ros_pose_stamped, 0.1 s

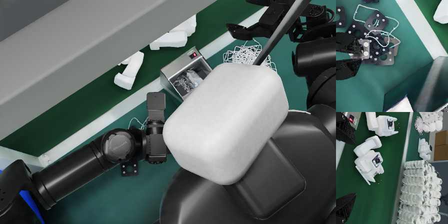R 375 -327 229, 77 24 -59, 29 -96 -1, 92. L 213 40 61, 11 -12 -99, -57 -82 4, 7. Camera 73 110 1128, 19 -13 -97, -57 -82 0
right_pose: {position: {x: 0.3746, y: -0.3273, z: 0.2285}, orientation: {x: -0.883, y: -0.129, z: -0.446, w: 0.073}}
right_gripper: {position: 0.0924}
left_pose: {position: {x: 0.2127, y: 0.0397, z: 0.0615}, orientation: {x: 0.952, y: -0.296, z: 0.071, w: 0.041}}
left_gripper: {position: 0.0074}

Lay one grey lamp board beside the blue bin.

left_pose: {position: {x: 0.2148, y: 0.0400, z: 0.0635}, orientation: {x: 0.952, y: -0.296, z: 0.073, w: 0.041}}
left_gripper: {position: 0.0000}
